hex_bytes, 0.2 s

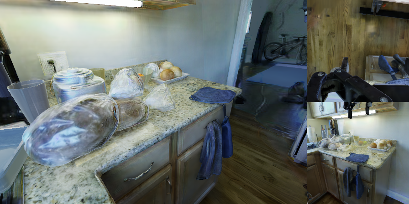R 619 -18 676, 21 97 -9, -75 10 -65, 88. Camera 326, -1 42 91, 100 3 0

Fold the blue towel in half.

75B82A8237F47E97E173D
